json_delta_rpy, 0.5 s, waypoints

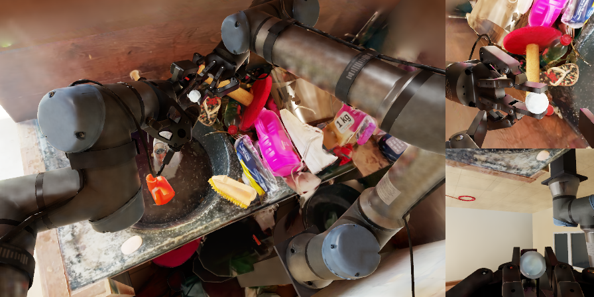R 458 -88 299, -47 82 -34, -87 -50 0, 27. L 442 -59 332, 41 -71 -57, -29 50 -82, 88. Camera 101 120 794, 36 -36 -86, -42 -89 20

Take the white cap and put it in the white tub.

{"right": {"position": {"x": 87.3, "y": -175.6, "z": -17.7}, "rotation": {"roll": -7.4, "pitch": -23.3, "yaw": 3.1}, "grip": 0.00}, "left": {"position": {"x": 0.6, "y": -0.4, "z": 1.5}, "rotation": {"roll": 0.0, "pitch": -0.1, "yaw": -0.1}}}
